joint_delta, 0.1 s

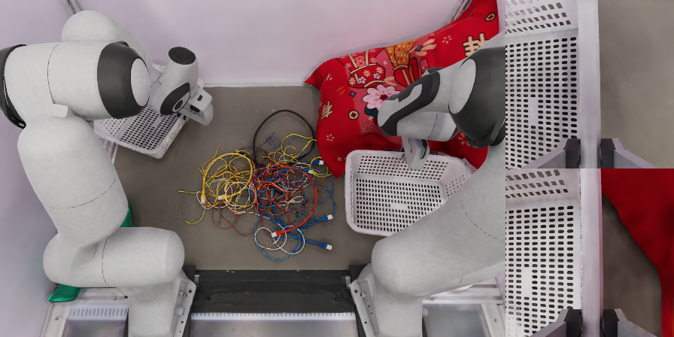R joints 10 5 -24 -152 -2 146 -50, 369 -409 115, -19 -1 -98, 97 -14 -19, 14. L joints 0 20 -2 -132 32 154 38, 532 289 110, 9 22 -97, -39 -89 -24, 14. Camera -159 29 961, 49 2 -87, 0 -100 -3

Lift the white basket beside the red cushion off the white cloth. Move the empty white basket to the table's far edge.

R500500501500500499501486 L500501499502498497497486
